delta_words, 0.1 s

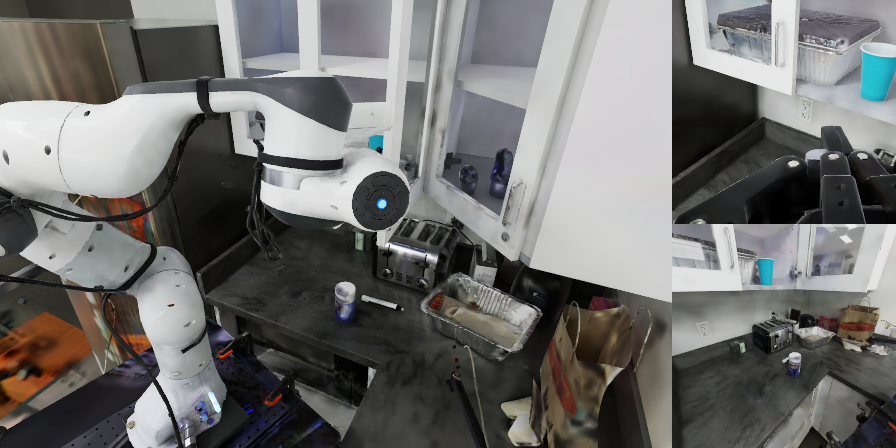R 10 256 718, -12 19 97, 99 -2 13, 0. Camera 943, 0 49 87, 100 0 0

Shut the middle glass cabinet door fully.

R right 57 down 5 near 21 tipnear 4 ccw 4 tipleft 1 close 1
